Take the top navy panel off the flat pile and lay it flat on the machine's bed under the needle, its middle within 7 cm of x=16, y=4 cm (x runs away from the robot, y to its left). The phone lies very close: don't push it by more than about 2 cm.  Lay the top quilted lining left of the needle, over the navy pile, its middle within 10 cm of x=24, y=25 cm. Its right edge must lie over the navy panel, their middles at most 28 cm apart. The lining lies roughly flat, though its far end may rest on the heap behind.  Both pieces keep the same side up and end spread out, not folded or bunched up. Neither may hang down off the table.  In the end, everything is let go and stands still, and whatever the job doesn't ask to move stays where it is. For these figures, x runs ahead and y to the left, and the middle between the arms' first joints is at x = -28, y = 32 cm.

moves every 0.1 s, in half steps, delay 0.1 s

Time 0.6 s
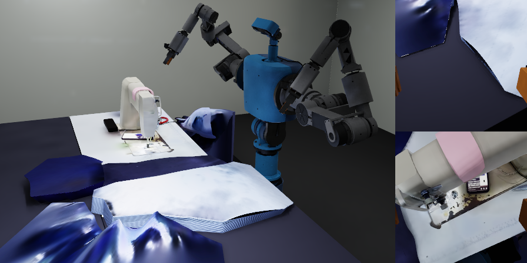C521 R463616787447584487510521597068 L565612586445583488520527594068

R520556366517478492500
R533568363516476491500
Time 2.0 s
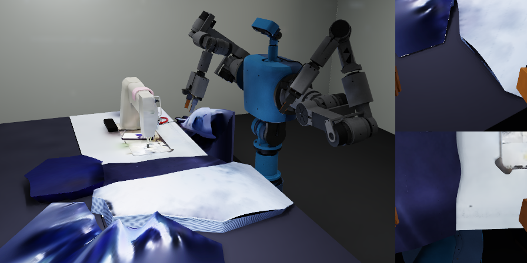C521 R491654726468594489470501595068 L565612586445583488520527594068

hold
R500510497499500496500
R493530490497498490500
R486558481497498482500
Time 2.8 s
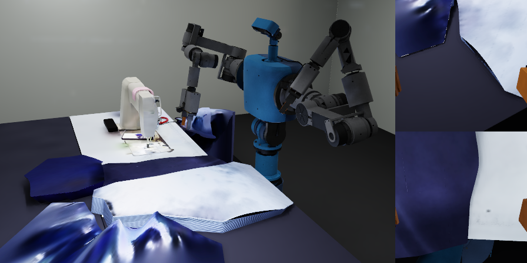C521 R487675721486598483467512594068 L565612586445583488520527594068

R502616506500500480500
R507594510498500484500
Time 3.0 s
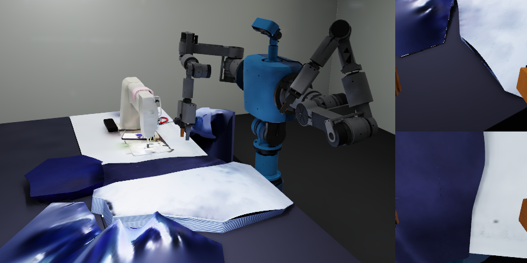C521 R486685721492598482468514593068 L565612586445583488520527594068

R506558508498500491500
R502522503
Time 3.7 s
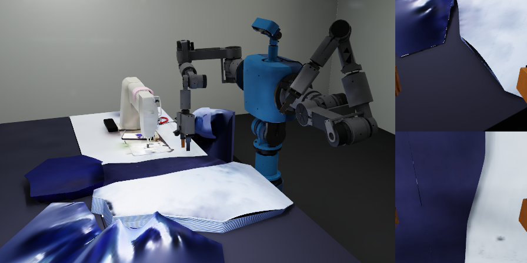C521 R487698722499598482468517593068 L565612586445583488520527594068

R500518500502500499471
R501518502500500500492
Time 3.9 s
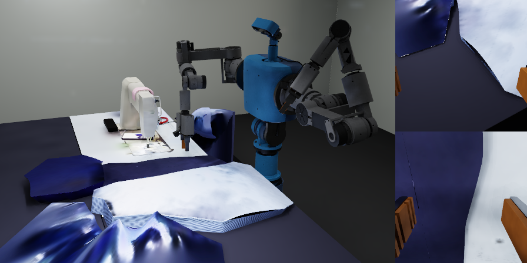C521 R487700722500598482469517594045 L565612586445583488520527594068

R501516502
R501514502
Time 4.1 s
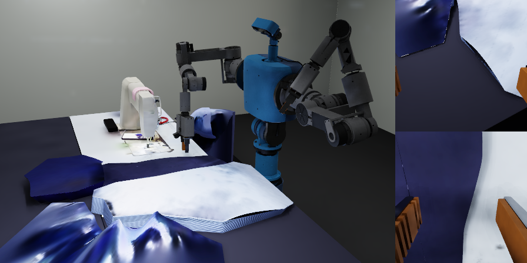C521 R487702722500598482469517593042 L565612586445583488520527594068

R501514502
R500512500
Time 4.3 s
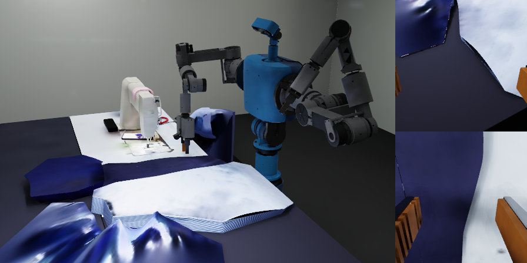C521 R487703722500598482468517593041 L565612586445583488520527594068

R500510500
R500510500
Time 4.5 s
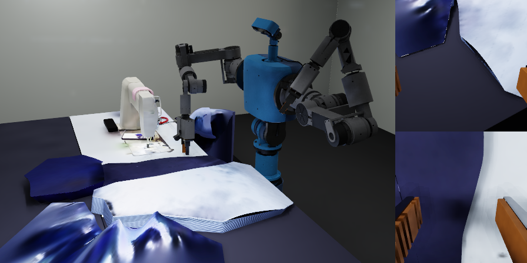C521 R487704722500598482468517593041 L565612586445583488520527594068

R501510502
R501508502
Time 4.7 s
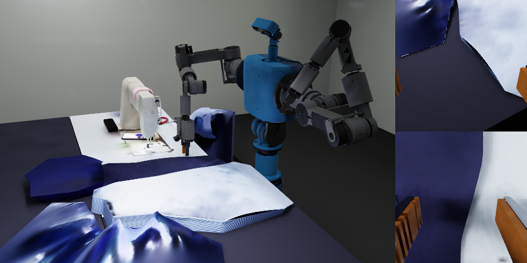C521 R487705722500598482468517593041 L565612586445583488520527594068

R500508500
R500506500
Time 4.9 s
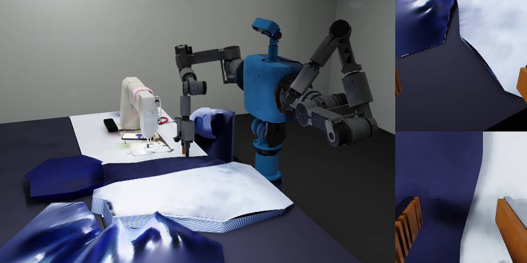C521 R487706722500598482468517593041 L565612586445583488520527594068

R500502500499500498460
R500500500499500498460
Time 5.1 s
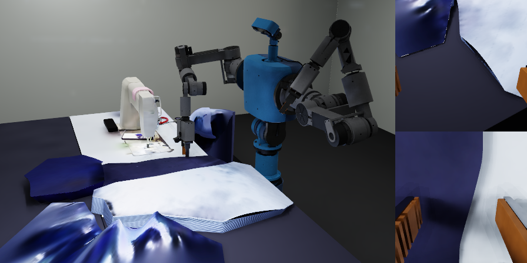C521 R487706722500598482468517593041 L565612586445583488520527594068

R501500502500502500487
R501500502500502500493
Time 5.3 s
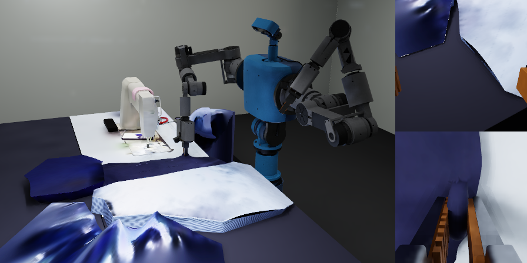C521 R487706722500598481468518593009 L565612586445583488520527594068

R500500500500500500493
R500500500500500500493
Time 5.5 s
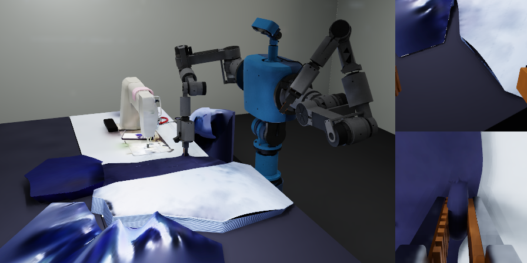C521 R487706722500598481469518593009 L565612586445583488520527594068

R500488500
R500476500
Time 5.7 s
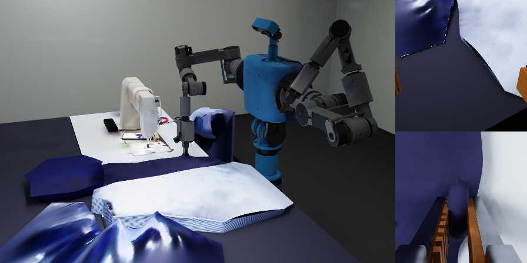C521 R487706722500598481469518593009 L565612586445583488520527594068

R500484500
hold
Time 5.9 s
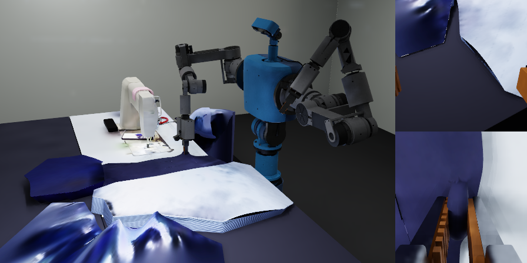C521 R487704722500598481469518593009 L565612586445583488520527594068

hold
hold
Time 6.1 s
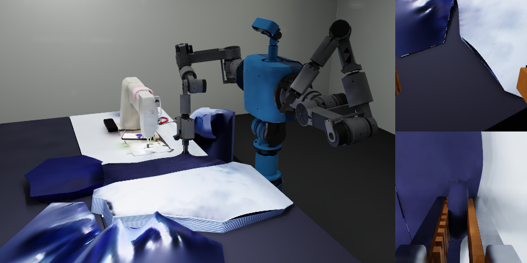C521 R487704722500598481469518593009 L565612586445583488520527594068

hold
R497502512503502500493
R495502524
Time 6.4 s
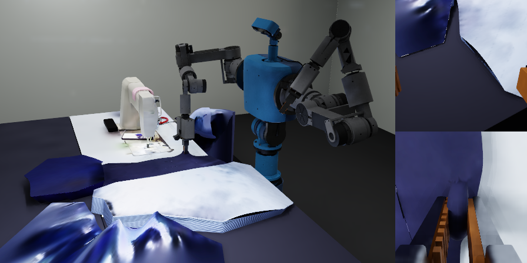C521 R487704722500598481469518593009 L565612586445583488520527594068

R493502528503502500493
R493502528504504502493
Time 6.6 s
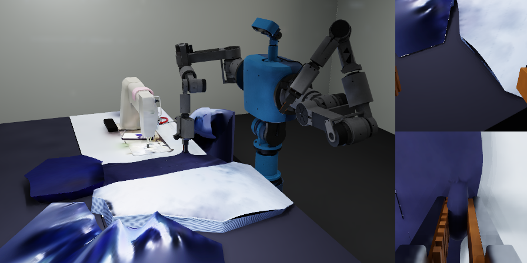C521 R486704725499598482470517594009 L565612586445583488520527594068

R493500528
R492500526503502500493
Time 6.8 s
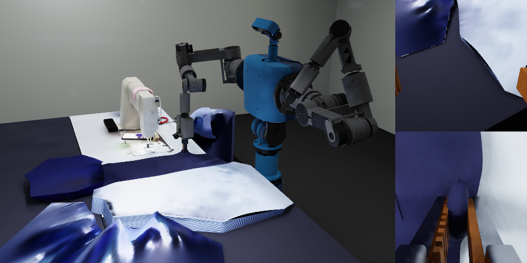C521 R486704727499599484471515594009 L565612586445583488520527594068

R492502526506504501493
R496502515
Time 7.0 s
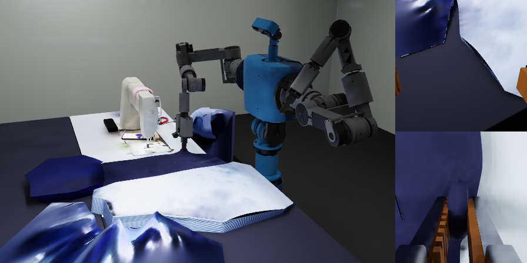C521 R485704731498599485472514595009 L565612586445583488520527594068

R498502517501502502493
R493502525503504500493
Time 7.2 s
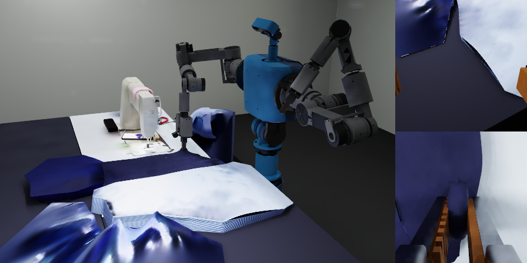C521 R485704733498599486472513595009 L565612586445583488520527594068

R493504528
R493504528503504500493
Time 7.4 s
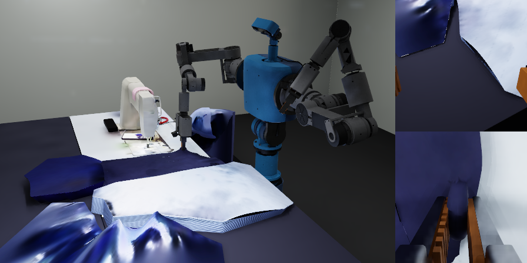C521 R484704735497599487474512596009 L565612586445583488520527594068

R493504528
R495504526504502502493
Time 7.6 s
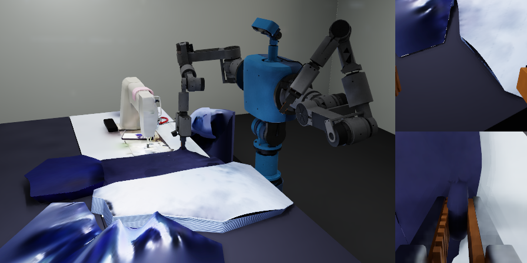C521 R484705738498599488475511596009 L565612586445583488520527594068

R493502528504504502493
R496502515
